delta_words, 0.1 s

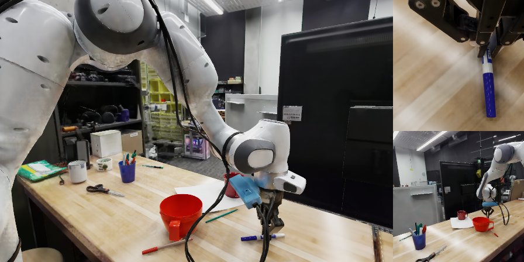R 204 422 538, -1 100 0, 14 0 -99, 10. Camera 435, 0 19 98, 100 1 0

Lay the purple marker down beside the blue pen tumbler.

R left 1 up 4 tipaway 0 close 10
